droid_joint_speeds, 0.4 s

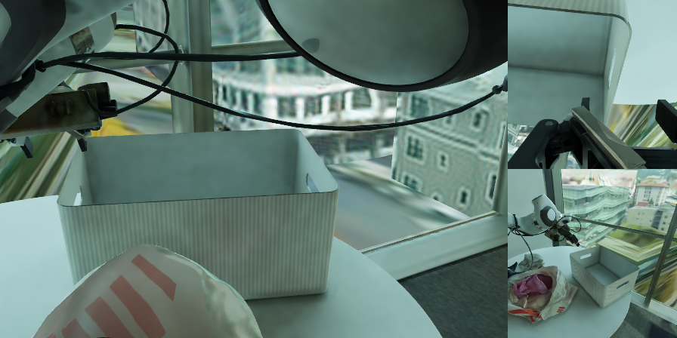R joints 41 57 -46 -76 13 142 43, 832 54 233, 42 -37 -83, 57 82 -8, 62. Camera 137 387 507, 65 -65 -39, -71 -71 0

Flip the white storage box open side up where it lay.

[0.00, 0.00, 0.00, 0.01, 0.00, 0.00, 0.00, 0.25]
